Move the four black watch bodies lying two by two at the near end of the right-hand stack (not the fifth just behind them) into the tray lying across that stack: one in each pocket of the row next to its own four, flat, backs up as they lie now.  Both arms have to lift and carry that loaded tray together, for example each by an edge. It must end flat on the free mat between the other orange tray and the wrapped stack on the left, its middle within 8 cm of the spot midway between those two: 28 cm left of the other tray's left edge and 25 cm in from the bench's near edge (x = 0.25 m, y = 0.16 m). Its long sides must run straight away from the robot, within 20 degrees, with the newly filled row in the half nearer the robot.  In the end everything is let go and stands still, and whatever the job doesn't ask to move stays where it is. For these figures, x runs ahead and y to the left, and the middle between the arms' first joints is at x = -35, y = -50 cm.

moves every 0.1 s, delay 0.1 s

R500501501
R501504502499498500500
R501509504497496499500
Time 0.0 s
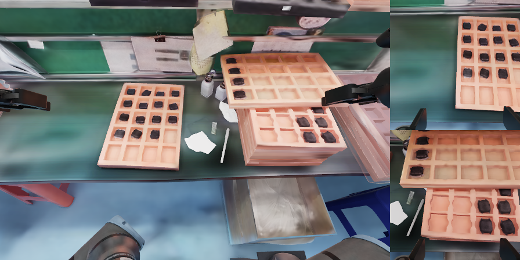C557 R585589326497587549600500505088 L402591322498587549600500503088

R503516508496493499500
R504523511494490499500
R507530514493487499500
R510536517492484500500
R514541519492482501500
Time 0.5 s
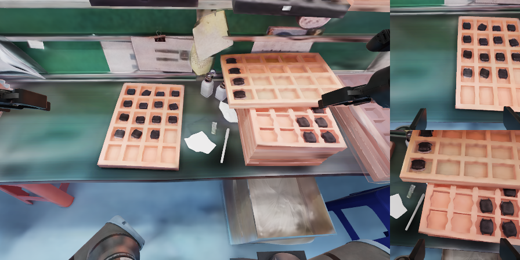C557 R586595329494590544599500514088 L402591322498587549600500503088

R518545520493480503500
R522548521494478504500
R527550521496477506500
R532551521499476507500
R537552520501476509500
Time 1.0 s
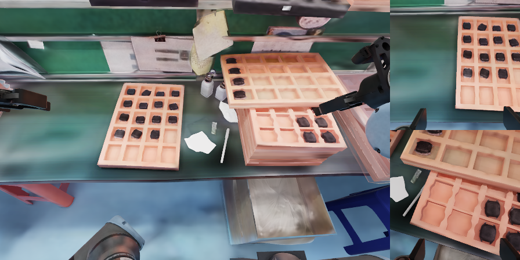C557 R592609335482592535593505536088 L402591322498587549600500503088

R541551518504476510500
R546550515507477511500
R549548512510479511500
R551545509513481511500
R552542506515483510500
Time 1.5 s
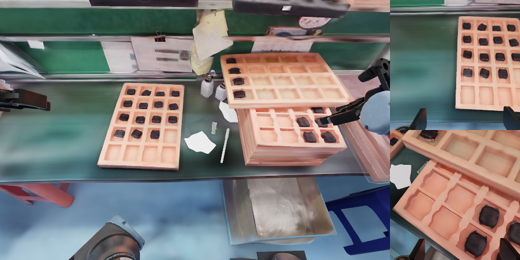C557 R605624340464587534581511558088 L402591322498587549600500503088

R552538503517485509500
R551534500518487508500
R548530498518489507500
R544526496517491506500
R538521495515493505500
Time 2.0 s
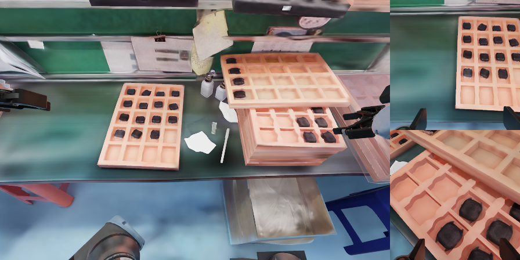C557 R620634340451576542571506570088 L402591322498587549600500503088

R531517495513495503500
R523512496509496502500
R514508497506498501500
R508505498503499501500
R504503499
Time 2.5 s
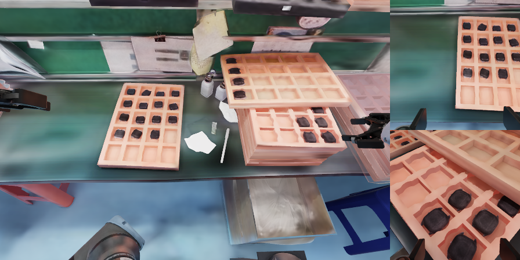C557 R628638339447570548567501574088 L402591322498587549600500503088

R502502500
hold
hold
hold
hold
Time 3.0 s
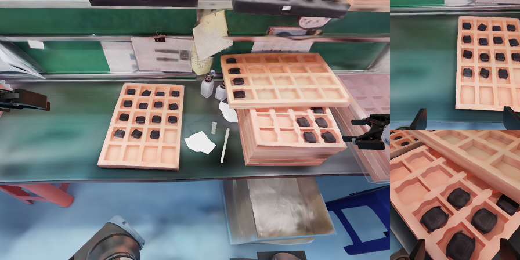C557 R628639339447570548567501574088 L402591322498587549600500503088

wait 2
R498505502500500500460
R496510504500500500460
R494515506500499500460
R492519507
R492520508500499500470
